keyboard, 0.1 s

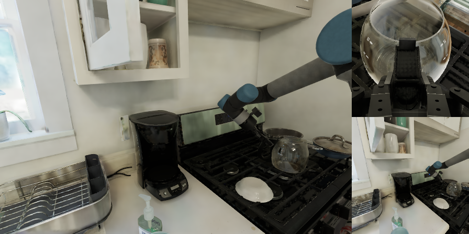R 432 330 772, 70 68 -22, -30 0 -95, 27. Camera 485, -1 24 97, 100 4 0

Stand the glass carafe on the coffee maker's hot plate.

> a1 r4 x26
